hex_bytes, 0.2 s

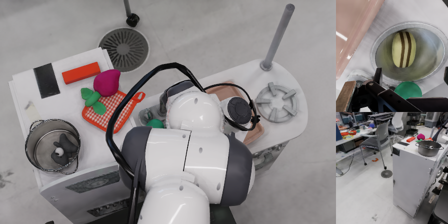R 69 1357 461, -28 95 11, -45 -3 -89, 88. Camera 1054, 0 93 38, 100 0 0

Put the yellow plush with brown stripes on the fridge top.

7F48028788008008001E3
